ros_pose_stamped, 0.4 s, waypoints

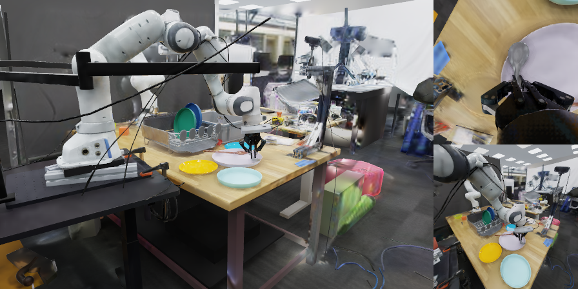R 679 -96 18, 6 -4 -100, -84 54 -7, 14. Camera -220 -1120 476, 53 80 -28, 83 -56 0
pose: {position: {x: 0.6789, y: -0.0959, z: 0.0176}, orientation: {x: -0.478, y: 0.877, z: -0.032, w: 0.018}}
gripper: {position: 0.0136}

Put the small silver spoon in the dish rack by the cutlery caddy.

pose: {position: {x: 0.6774, y: -0.0960, z: 0.0764}, orientation: {x: -0.477, y: 0.879, z: -0.003, w: 0.001}}
gripper: {position: 0.0001}
